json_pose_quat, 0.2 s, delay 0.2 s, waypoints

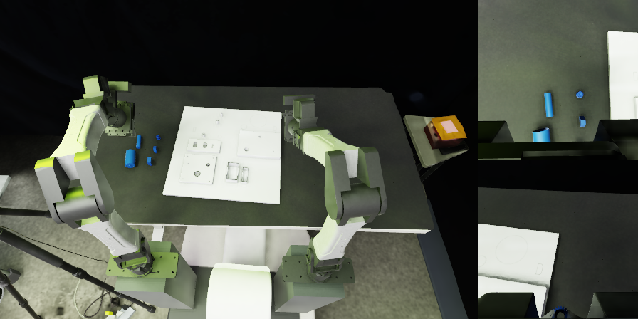R 429 -190 70, 76 9 -65, 10 -99 -1, 13. L 371 336 128, 55 1 -83, 1 -100 0, 29. Camera -172 -42 878, 52 3 -85, 3 -100 -1
{"right": {"position": [0.429, -0.190, 0.070], "rotation": [0.028, -0.907, -0.043, -0.418], "gripper": 0.013}, "left": {"position": [0.371, 0.336, 0.128], "rotation": [0.002, -0.958, -0.004, -0.287], "gripper": 0.029}}

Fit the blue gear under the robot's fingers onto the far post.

{"right": {"position": [0.448, -0.151, 0.073], "rotation": [0.034, -0.905, -0.065, -0.418], "gripper": 0.000}, "left": {"position": [0.372, 0.336, 0.128], "rotation": [0.001, -0.958, -0.004, -0.288], "gripper": 0.028}}
